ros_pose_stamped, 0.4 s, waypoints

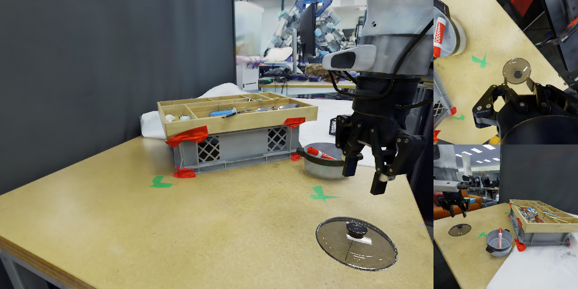R 379 144 107, 3 4 -100, -82 58 0, 57. Camera 322 575 315, 61 -71 -35, -77 -64 -4
pose: {position: {x: 0.3788, y: 0.1435, z: 0.1074}, orientation: {x: -0.460, y: 0.887, z: 0.011, w: 0.025}}
gripper: {position: 0.0567}

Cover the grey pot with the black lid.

pose: {position: {x: 0.3735, y: 0.1613, z: 0.0892}, orientation: {x: -0.456, y: 0.890, z: 0.003, w: 0.005}}
gripper: {position: 0.0568}
